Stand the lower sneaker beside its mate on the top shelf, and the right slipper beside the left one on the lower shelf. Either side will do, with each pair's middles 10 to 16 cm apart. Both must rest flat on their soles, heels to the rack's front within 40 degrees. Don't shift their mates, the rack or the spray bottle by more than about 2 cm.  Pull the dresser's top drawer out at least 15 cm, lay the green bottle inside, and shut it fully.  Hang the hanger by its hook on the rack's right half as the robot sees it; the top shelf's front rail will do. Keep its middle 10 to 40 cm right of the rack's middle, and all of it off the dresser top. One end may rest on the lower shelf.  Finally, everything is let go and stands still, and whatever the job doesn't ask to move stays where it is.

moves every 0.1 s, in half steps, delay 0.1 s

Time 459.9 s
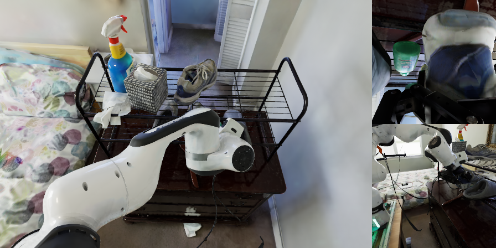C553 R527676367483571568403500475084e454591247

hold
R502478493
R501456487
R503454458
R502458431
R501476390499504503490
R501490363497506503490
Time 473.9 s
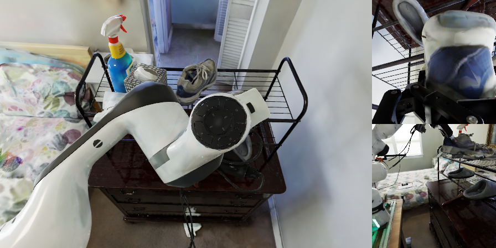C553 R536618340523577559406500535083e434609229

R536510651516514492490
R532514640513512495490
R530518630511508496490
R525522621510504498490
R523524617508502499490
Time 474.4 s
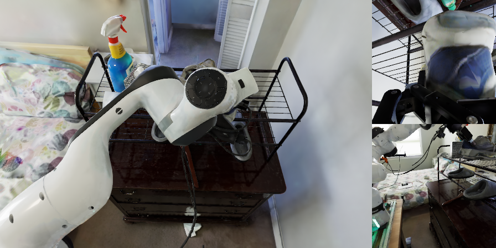C553 R540623366530573561409502542083e439610245

R518526594506500500490
R515526573506500500490
R510528548506500500490
R504530528508500499490
R502528516508500499490
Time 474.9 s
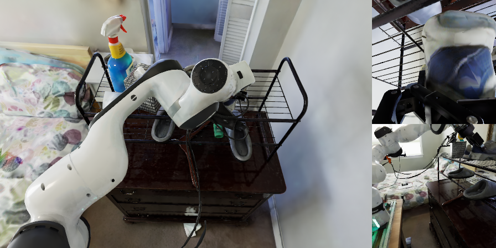C553 R543629380529574561409501542083e444611255

R502526510507500497490
R506520504507500497490
R508516499507500495490
R509512496505500496490
R509510495505500496490
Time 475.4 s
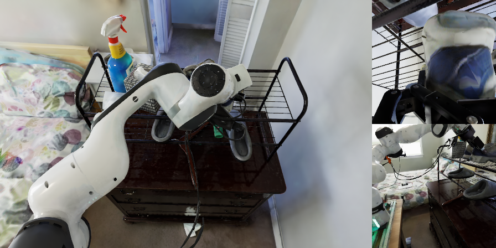C553 R542632382528573562409499542083e444611256

R509510495505500496490
R509510495505500496490
R509510495505500496490
R507508495
R502506495
R499504496
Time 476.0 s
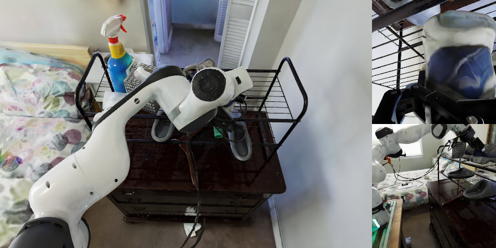C553 R543633382529571563409500542083e444611256

hold
hold
hold
hold
hold
R498500501500500500514
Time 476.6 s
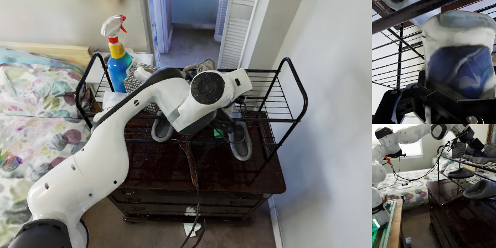C553 R543633381530571564409500542083e443612255

R498500501500500500505
R498500501500500500505
hold
hold
hold
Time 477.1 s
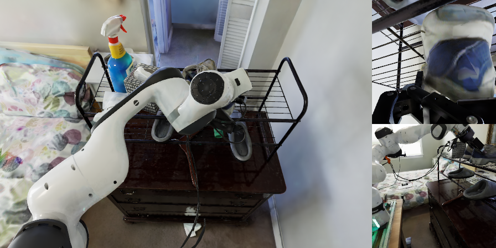C553 R543633381530571564409500542088e443611254

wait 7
R492478479
R482454458
R474434437498498501500
R468426422
R464448405495496504500
R464476394495494504500
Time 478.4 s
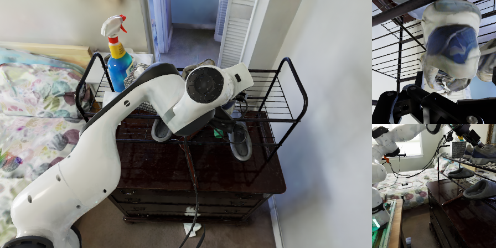C553 R540623375529569566409500541088e441610249

R482526389495490504500
R501564389494488502500
R536598403494486500500
R564614420496486501500
R585618438497484499500
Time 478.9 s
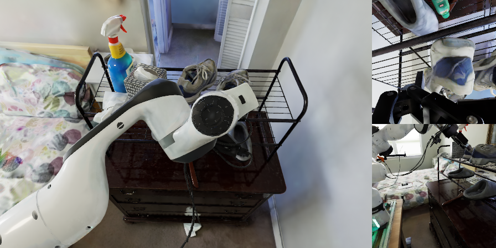C553 R539629357523571566406498534088e437607237

R596618449499484498500
R603616461499478498486
R606612470501474497486
R608606480503468497472
R608600487506462498482
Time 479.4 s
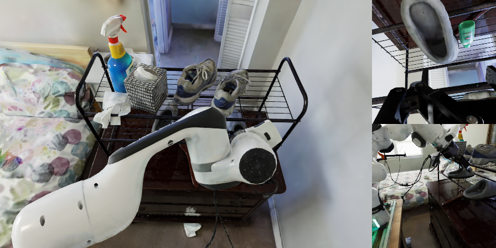C553 R555651347515572568402499522075e444601242

R594584494504462500473
R582568501506464500482
R557542510506472500488
R537522518506478500500
R516508520504486500500
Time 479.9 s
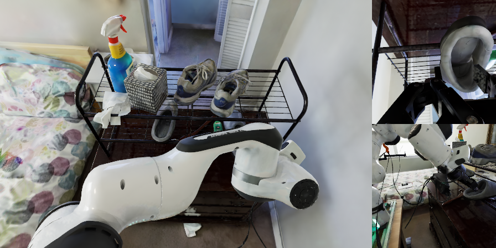C553 R572667343502571570400500503045e462590254

R505500518502490499500
R501496515
R502496510
R505498507
R506500504
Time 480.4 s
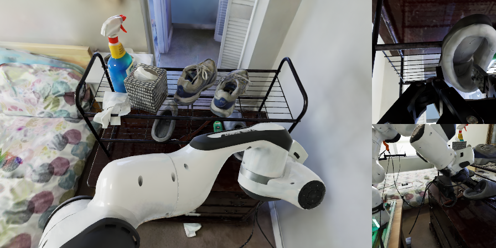C553 R572668345499570572400500499043e468587255

R505500502
R506500500
R504500499
hold
hold
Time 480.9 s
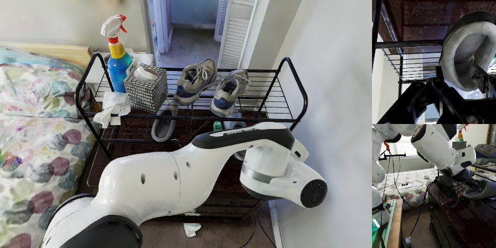C553 R573668346498569572400500497043e468587256

hold
hold
hold
hold
hold
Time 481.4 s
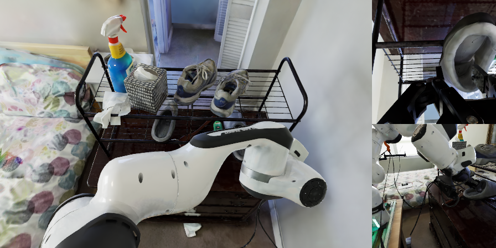C553 R573668346499570571400501497043e468588257

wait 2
R500518517
R499536537
R501550553501498502500
R505552564
R510542560
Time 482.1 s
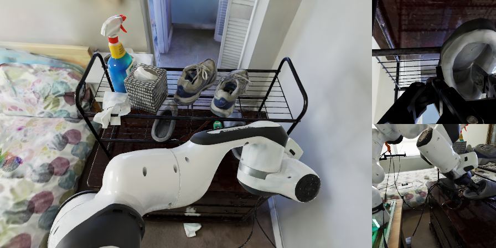C553 R571674349496572570400499496043e469589260

R514532554505498496500
R514518542506498493500
R515508533506500493500
R514498525506500493500
R512494519506502493500
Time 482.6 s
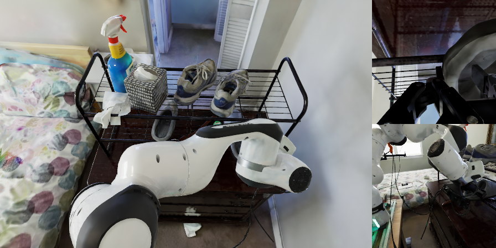C553 R571681356494572569400497494043e473591265

R510492515506502493500
R509492514506502493500
R509492514506502493500
R511492511506502493500
R508494510504500494460
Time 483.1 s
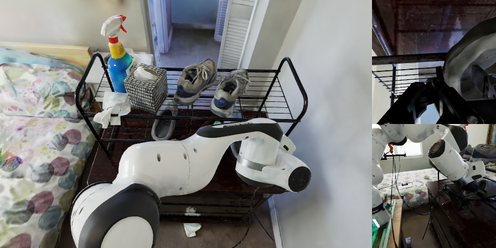C553 R572681357495571570400498495043e474592266

R505496507503500497460
R501498504501500497460
R501498502502500499469
R500498500500500500479
R500498500500500500480
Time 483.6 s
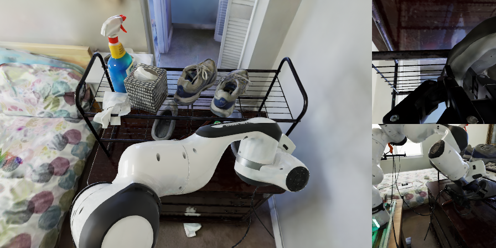C553 R573680358497570571400500495020e473592266

R500498500500500500480
hold
R503478490499502498490
R504458483499504496490
R506448455500504496490
R504444430503504497490
R499462391505508502490
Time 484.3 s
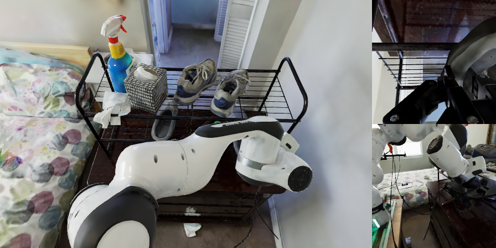C553 R575675356500570572400504496020e472591264

R496478365508508505490
R479492367509516507490
R464498381510524509490
R443498411510534509490
R434496429507542506490
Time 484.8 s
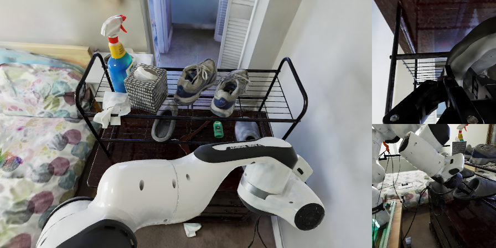C553 R577672336508566574400503508020e465588253

R431492436504550505490
R434486437503554503490
R439482435505556502490
R445478433507558502490
R443480434509554501490
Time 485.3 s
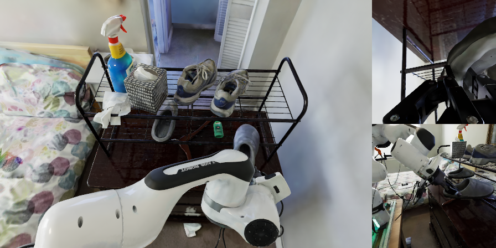C553 R566673326527566570407500537020e447594237

R439482440509550501490
R427484449511538500490e454542361
R419484456510528498490e478522357
R404488466508514499490
R392492475508502499490
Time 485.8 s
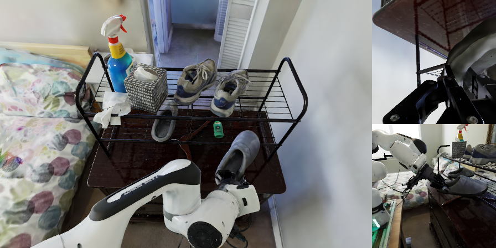C553 R553671319545563564419498559020e437602215

R375494487506488498490
R365496493505478496490e533502357
R357496501505470496490e539506366
R352496505507464495490
R351498507507462495490
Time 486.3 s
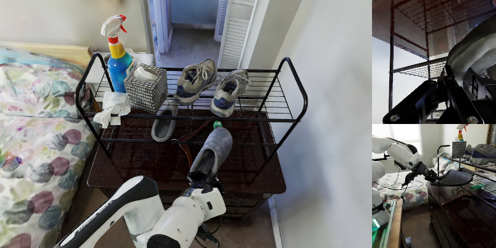C553 R528670319539559571413499549020e440602190

R353496508506462493490e536520403
R356490510507462491490e532526415
R354486515509460490490
R351484518510458492490
R350482523510458492490e510542447
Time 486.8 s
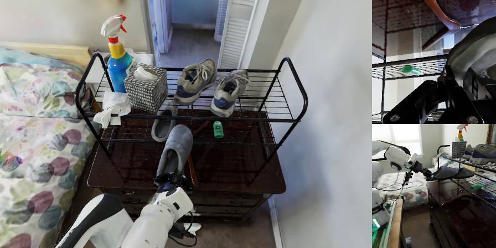C553 R498671322521557580403501525020e446605174

R351484531508460493490e500538466
R353486536506460493490
R368490558501470497490
R384492578496478501490
R411498609489492506490
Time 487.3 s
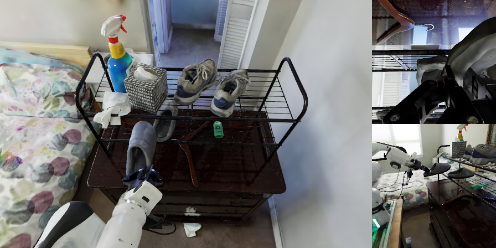C553 R470671327504554584400505501020e446609171

R431504633483500511490
R451512647480510514490
R463514651478514515490
R477514643482518513490e495432679
R486510633487520511490
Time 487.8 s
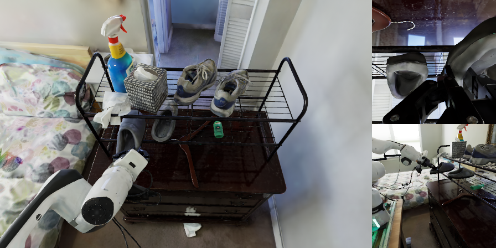C553 R459674349503562578400503501020e438605194

R493508622492520507490
R496508615493520505490
R499512594494518502490
R500516579496516501490
R500520551496512501490
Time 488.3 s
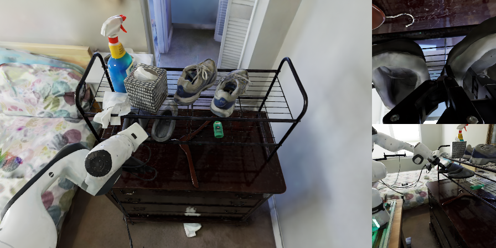C553 R459677370509568573401501512020e436602217

R499522532494508502490
R498518518496506500490
R497512510
R498504507
R500502504
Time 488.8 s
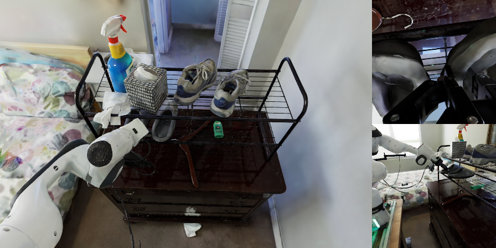C553 R459680375511569571401500515020e434606223

R502500506
R501498504
R504498505
R503496503
R503496503
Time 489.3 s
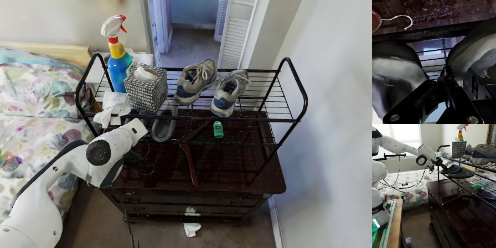C553 R459681375512570571401500516020e434607223

R503496501
hold
hold
hold
hold
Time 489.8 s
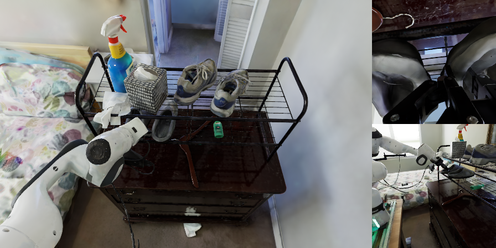C553 R459680376513570571401501517020e433608223

hold
R499500496498500501520
R499500496498500501520
R499500498499500503520
R499500496501500502519
R499504496498498501510
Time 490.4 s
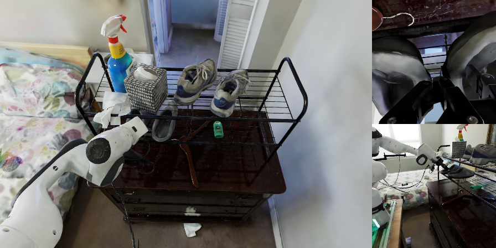C553 R459680376513570571401501517034e433608223

R496506495
R498506494
R499506496
R499506496
R500504496
R500504496
R501504497
R501504497
hold
R497486469507496502500
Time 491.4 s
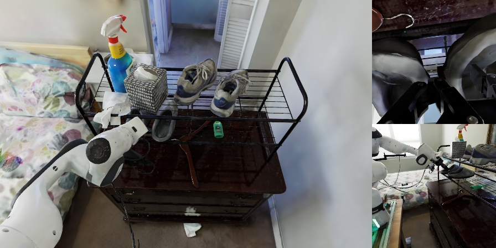C553 R459680375512570570401501516040e434607222

R495470442513494501500
R503446422510492503500
R509428411503490503500
R543440415495492504500
R573464421489494504500
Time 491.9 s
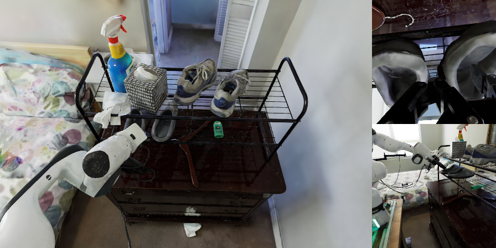C553 R459674366509567574401500512040e437602214

R602510425486496503500
R618544428488496502500
R621562429491496504500
R619562431494496502500e519478504
R618556434e497502499
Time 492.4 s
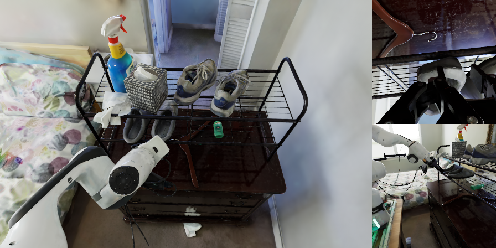C553 R477678351505572569400498509040e446590209

R615552437
R618550440500498496500
R624548442502498495500
R629544445503498492500
R634542447503500492500
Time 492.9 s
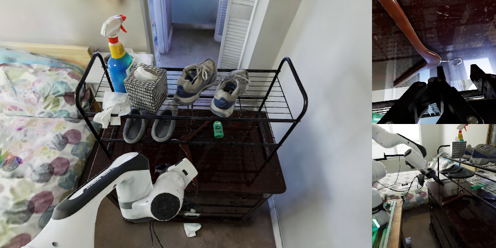C553 R498693337501575566400496507040e447589212

R636542446503500492500
R637542448503500492500
R638546446504500494500
R638550446502500493500
R639552443502500493500e504528625
